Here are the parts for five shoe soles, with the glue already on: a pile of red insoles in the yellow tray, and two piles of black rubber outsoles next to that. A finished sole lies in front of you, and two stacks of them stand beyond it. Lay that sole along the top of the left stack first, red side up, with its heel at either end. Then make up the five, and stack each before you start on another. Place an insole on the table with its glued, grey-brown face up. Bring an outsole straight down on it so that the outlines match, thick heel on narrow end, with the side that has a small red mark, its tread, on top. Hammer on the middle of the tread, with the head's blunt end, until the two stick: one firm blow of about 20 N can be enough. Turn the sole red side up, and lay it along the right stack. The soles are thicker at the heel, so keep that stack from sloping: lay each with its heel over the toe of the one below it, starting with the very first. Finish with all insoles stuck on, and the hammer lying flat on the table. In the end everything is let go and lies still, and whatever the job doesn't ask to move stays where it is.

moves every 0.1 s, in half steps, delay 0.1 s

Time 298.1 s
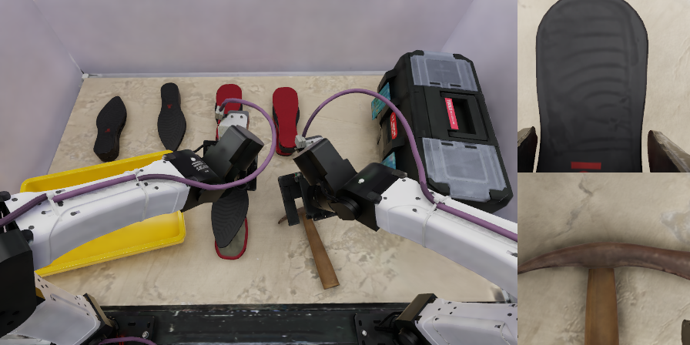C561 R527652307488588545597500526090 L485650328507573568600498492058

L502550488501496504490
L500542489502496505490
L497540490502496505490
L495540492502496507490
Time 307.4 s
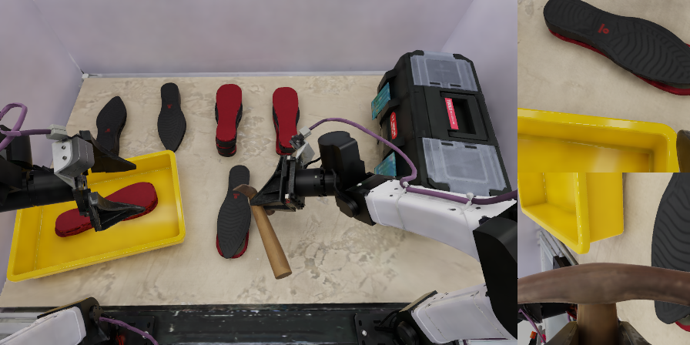C561 R495642308409538516539592505022 L442622306588533534535502406089

R460410486512478545490 L513466500505504481500
R464410483512478543490 L512468502504504482500
R466414481513478541490 L510476502504502484500
R469418480514478539490 L508482501502502488500
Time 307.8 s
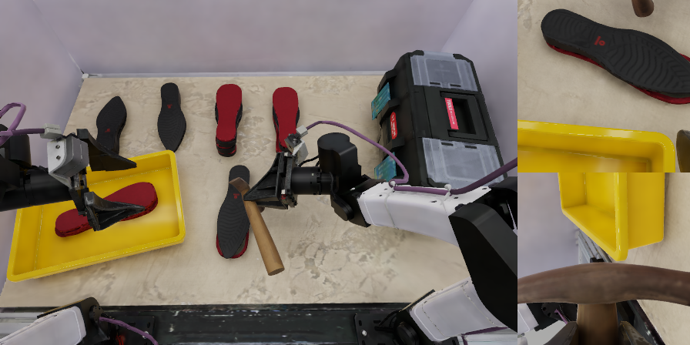C561 R491638308405527514528596503022 L443619306590528533534502406089

R475424480516480533490 L504490499501502492500
R477424481516480531490 L503496499
R480424480516482531490
R481430481518482528490
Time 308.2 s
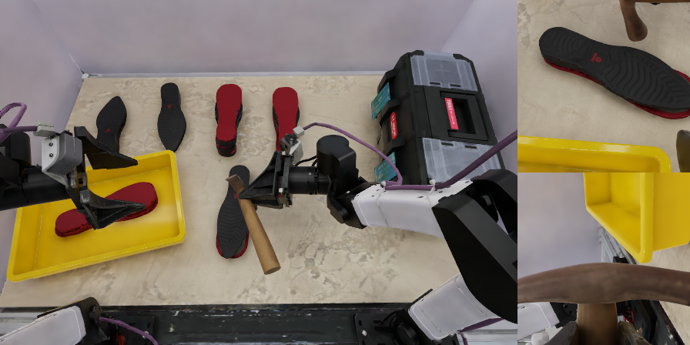C561 R489636308403521513521598501022 L444617306592524532533501406089

R484436479517482523490
R488438481518482521490
R490440481519482519490
R490442481519484518490
